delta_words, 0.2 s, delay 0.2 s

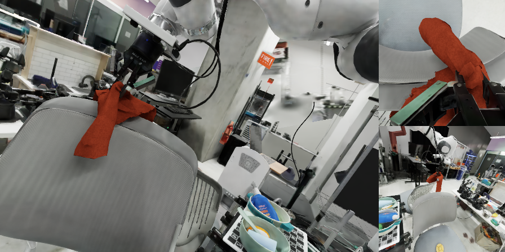R -162 105 498, -18 93 -32, -98 -17 8, 22. Camera 507, 10 23 97, 92 -40 0

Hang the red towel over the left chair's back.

R left 3 down 27 near 6 tipaway 1 tipleft 1 close 22
